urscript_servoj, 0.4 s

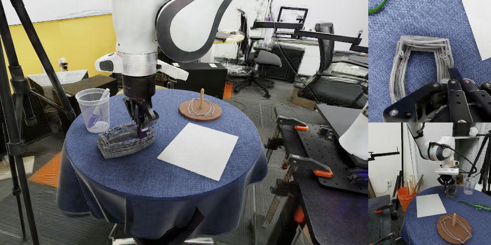R joints -5 36 15 -112 -16 145 -32, 601 110 52, -1 0 -100, -78 62 0, 2. Camera 413 556 378, 15 -84 -52, -98 -21 6
servoj([-0.0886, 0.6233, 0.2654, -1.9616, -0.2783, 2.5360, -0.5623])
rq_move(250)

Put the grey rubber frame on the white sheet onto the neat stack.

servoj([-0.0878, 0.6251, 0.2677, -1.9537, -0.2755, 2.5319, -0.5656])
rq_move(255)
